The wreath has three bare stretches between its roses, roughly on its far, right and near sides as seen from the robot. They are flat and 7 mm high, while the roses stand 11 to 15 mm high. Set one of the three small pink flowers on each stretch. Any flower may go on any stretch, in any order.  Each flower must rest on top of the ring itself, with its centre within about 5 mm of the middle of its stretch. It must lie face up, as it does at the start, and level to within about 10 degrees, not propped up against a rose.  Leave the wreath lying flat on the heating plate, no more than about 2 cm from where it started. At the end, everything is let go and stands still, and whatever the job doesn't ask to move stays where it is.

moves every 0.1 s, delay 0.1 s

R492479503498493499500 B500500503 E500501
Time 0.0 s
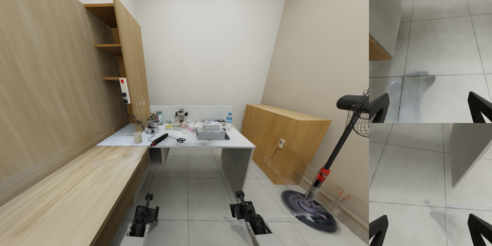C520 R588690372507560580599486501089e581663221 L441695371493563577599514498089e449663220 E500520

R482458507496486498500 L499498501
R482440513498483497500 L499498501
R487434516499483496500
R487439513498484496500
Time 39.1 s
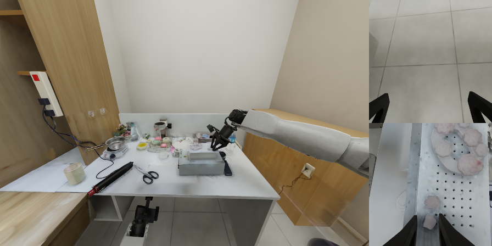C519 R539584379446584496493500600024e636551298 L441690368492563577599514498089e450658217 E500520

hold
R500501501500500500482
R500500501500500500482
R500500501500500500493
hold
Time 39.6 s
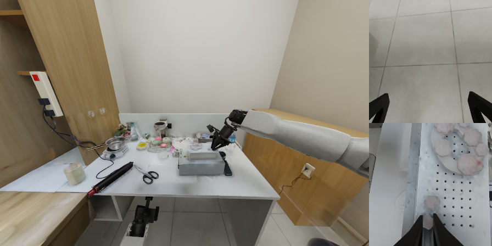C519 R539584379446584496493500600011e636551298 L441690368492563577599514498089e450658217 E500520

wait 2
R500496501
R500491502
R499483502
R500477502
R490472501
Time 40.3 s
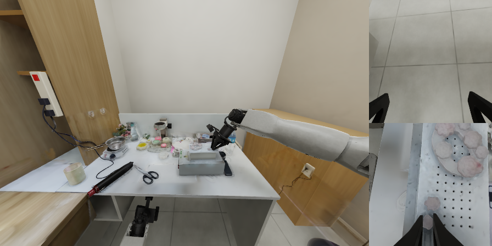C519 R539581379447585495492501600011e635550299 L441690368492563577599514498089e450658217 E500520

R480470500
R469478498
R463485497
R474492498
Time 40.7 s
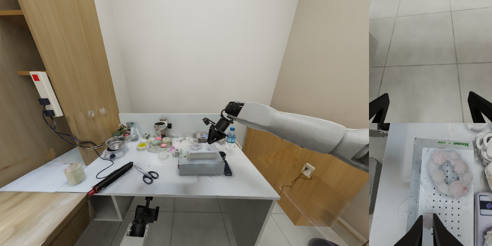C519 R529572379447585496492500600011e630546302 L441690368492563577599514498089e450658217 E500520

R475496499
R475497500500502501490
R476499500
R481502500
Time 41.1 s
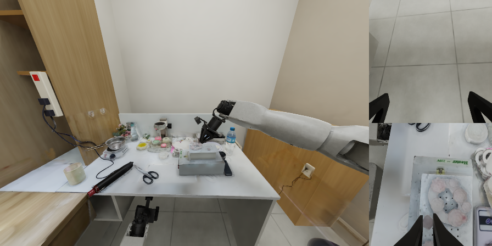C519 R520571379446584497493499600011e625546306 L441690368492563577599514498089e450658217 E500520

R484508499
R488510500
R493507500
R497506501
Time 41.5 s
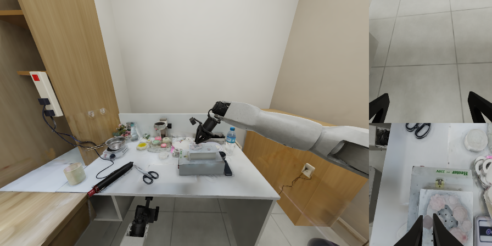C519 R515574378446584497493499600011e622547307 L441690368492563577599514498089e450658217 E500520

R499506502e500496500
R499507502e500495500
R500505502
R499499502
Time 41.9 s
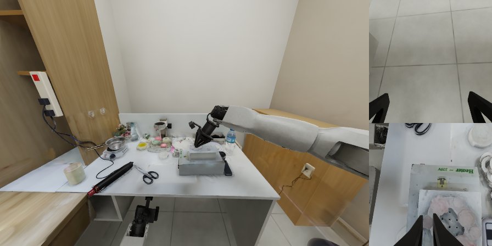C519 R515579379447585495493501600011e622547308 L441690368492563577599514498089e450658217 E500520

R498500502
hold
hold
R499498501
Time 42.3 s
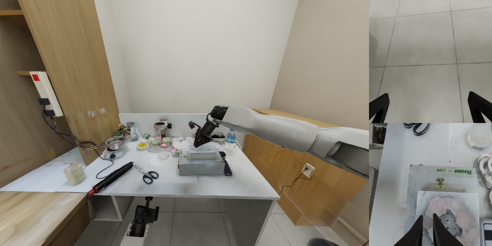C519 R514578379447584496493500600011e622547308 L441690368492563577599514498089e450658217 E500520

R500498501
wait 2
R499502500
R499504501
R499505501
R499507500
R500508500
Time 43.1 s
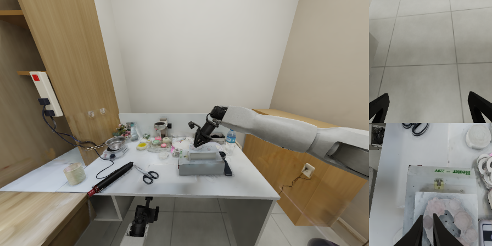C519 R514579380446584497494500600011e622548308 L441690368492563577599514498089e450658217 E500520

R500507500
R500506500
R500505500
R500504500
